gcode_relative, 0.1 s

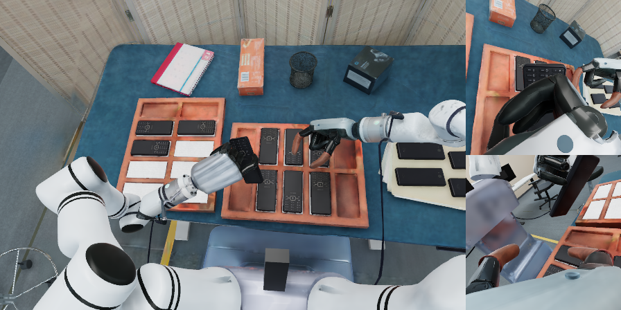R 338 -66 185, -66 70 -26, 73 53 -43, 66, tips -6 80 134, -13 139 147, -18 83 83, -33 84 73, -48 86 62. L 323 86 213, 63 -48 -61, -12 -84 54, 54, tips 11 86 127, 27 131 147, 33 80 94, 46 78 77, 62 74 66. Camera 3 2 889, 43 15 -89, 9 -99 -12

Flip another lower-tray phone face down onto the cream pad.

T1 G91 G1 X-4.4 Y11.7 Z4.4 A2.0 B2.0 C1.2 S73.7
T2 G91 G1 X-4.3 Y-8.0 Z5.1 A0.2 B-2.3 C-2.8 S32.5
